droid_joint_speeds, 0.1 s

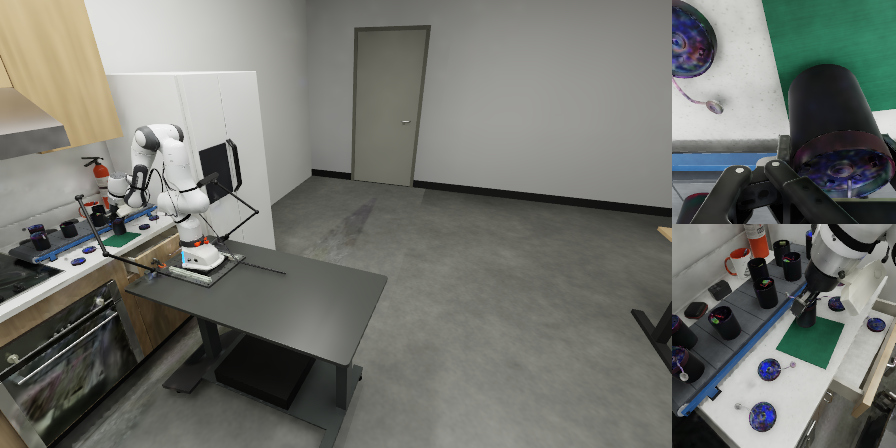R joints 104 -5 -108 -150 -50 176 45, 515 39 255, 43 0 -90, 1 100 0, 62. Camera -1264 1089 1081, 33 -83 -45, -93 -37 0

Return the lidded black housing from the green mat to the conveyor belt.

[-0.89, -0.13, 0.89, 0.02, -0.21, -0.16, 0.15, 0.73]
